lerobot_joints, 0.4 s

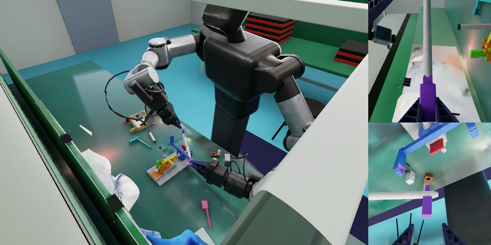R joints -95 -28 68 -63 -115 97 -12, 312 18 261, -42 16 -90, -35 -94 0, 30. L joints 1 44 -6 -80 -34 -68 115, 352 195 203, 43 -91 0, 0 0 -100, 16. Camera 644 618 871, -39 -65 -65, -86 51 0
{"right_j1.pos": -94.5, "right_j2.pos": -28.0, "right_j3.pos": 67.8, "right_j4.pos": -62.7, "right_j5.pos": -115.1, "right_j6.pos": 96.7, "right_j7.pos": -12.1, "right_grip.pos": 29, "left_j1.pos": 0.6, "left_j2.pos": 43.8, "left_j3.pos": -6.4, "left_j4.pos": -79.6, "left_j5.pos": -34.0, "left_j6.pos": -67.6, "left_j7.pos": 114.8, "left_grip.pos": 15}

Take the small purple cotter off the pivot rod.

{"right_j1.pos": -94.2, "right_j2.pos": -27.0, "right_j3.pos": 69.2, "right_j4.pos": -64.2, "right_j5.pos": -114.0, "right_j6.pos": 95.1, "right_j7.pos": -10.0, "right_grip.pos": 29, "left_j1.pos": 0.6, "left_j2.pos": 43.8, "left_j3.pos": -6.4, "left_j4.pos": -79.7, "left_j5.pos": -34.0, "left_j6.pos": -67.6, "left_j7.pos": 114.8, "left_grip.pos": 0}
